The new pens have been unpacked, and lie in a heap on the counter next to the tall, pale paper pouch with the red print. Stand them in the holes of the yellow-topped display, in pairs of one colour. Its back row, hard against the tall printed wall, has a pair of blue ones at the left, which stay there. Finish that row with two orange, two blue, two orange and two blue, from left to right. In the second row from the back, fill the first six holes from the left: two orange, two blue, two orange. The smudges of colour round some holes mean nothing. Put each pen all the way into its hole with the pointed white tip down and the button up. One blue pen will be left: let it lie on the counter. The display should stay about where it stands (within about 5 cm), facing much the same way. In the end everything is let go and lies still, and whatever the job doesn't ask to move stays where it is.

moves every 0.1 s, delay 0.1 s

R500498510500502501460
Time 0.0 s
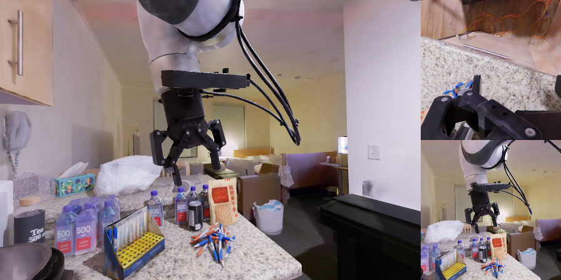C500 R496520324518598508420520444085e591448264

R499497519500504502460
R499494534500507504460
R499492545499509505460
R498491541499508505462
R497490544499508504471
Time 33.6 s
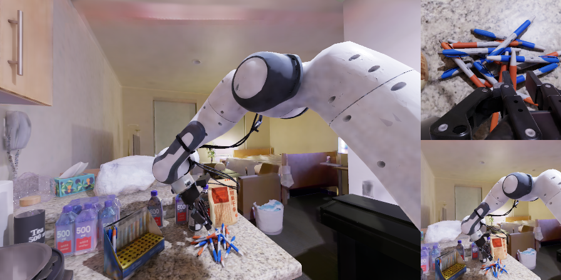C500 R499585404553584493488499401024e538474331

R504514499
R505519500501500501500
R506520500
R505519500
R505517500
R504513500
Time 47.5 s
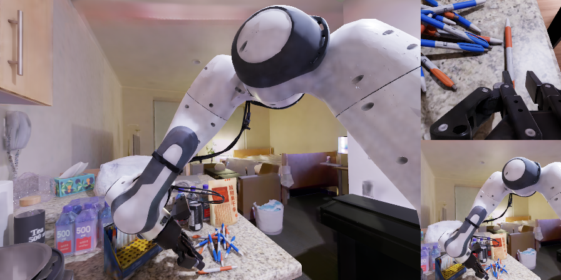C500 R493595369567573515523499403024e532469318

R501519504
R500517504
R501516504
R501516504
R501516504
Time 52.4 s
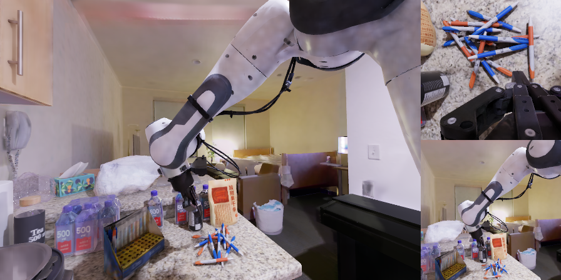C500 R489566387535592519502520402000e553453309

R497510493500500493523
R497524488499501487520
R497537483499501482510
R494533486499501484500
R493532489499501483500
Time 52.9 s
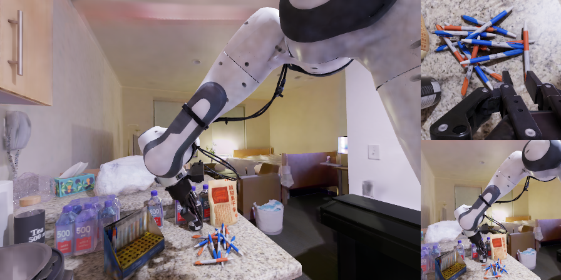C500 R490572384544588519503519402024e549456311

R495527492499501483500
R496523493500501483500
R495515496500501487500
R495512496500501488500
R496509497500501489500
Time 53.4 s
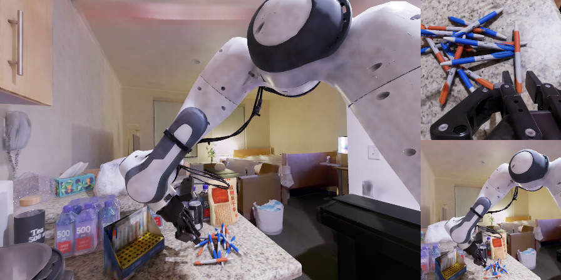C500 R490583381558580518506518402023e538464317

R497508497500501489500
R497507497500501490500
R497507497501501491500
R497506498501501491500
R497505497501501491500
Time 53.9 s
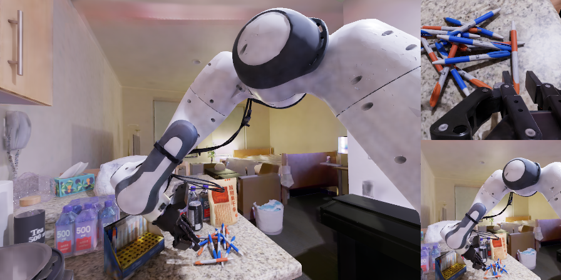C500 R489588380564574517507517402023e533469319

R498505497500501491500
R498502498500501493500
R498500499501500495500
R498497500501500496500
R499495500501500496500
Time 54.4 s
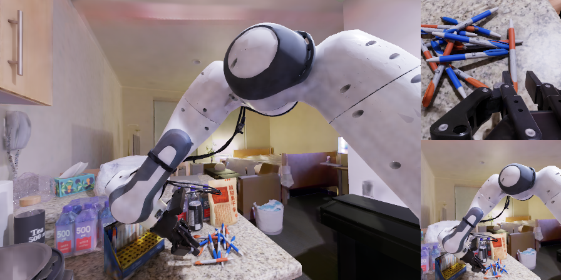C500 R489591379568571517507517402023e530472321

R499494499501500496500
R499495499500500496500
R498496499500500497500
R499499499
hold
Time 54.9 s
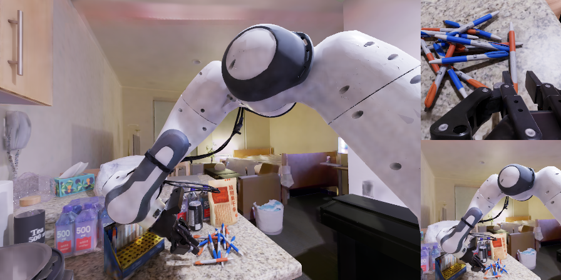C500 R489589379570570518507518402023e529473320

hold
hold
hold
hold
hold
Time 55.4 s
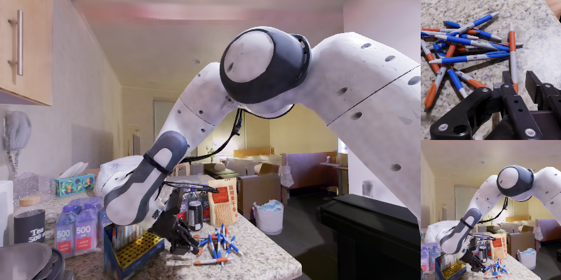C500 R489590379571569518507518402023e528474320

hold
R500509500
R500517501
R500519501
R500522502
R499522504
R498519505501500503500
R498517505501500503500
